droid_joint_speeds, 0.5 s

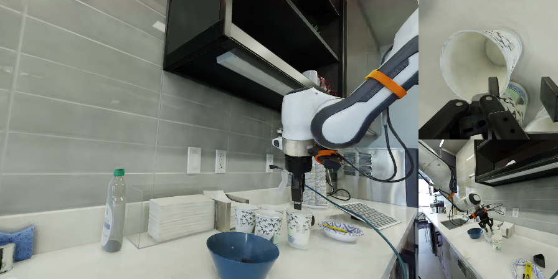R joints -16 -7 13 -137 -31 137 -1, 514 -90 155, 14 -38 -91, -31 86 -41, 38. Camera 221 560 277, 75 -66 9, -67 -74 6

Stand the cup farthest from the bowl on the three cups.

[0.00, 0.03, -0.01, 0.00, -0.02, 0.03, 0.01, 0.56]
